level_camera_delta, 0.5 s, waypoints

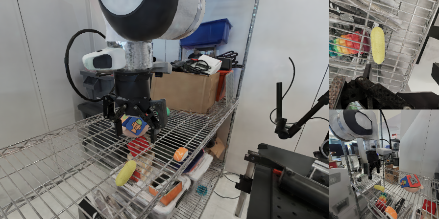R -61 214 343, 3 100 1, 95 -2 -31, 89. Camera 345, 1 37 93, 100 -4 0

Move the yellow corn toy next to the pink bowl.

R485501505499496502500
